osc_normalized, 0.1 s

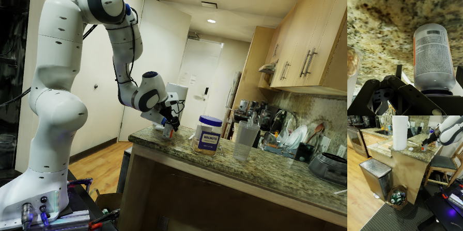R 585 60 62, 67 7 -74, -11 99 -1, 77. Camera -206 -667 339, 72 66 -19, 69 -69 23

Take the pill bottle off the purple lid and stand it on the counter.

[-0.051, -0.005, 0.061, 0.004, -0.006, 0.003, -0.99]
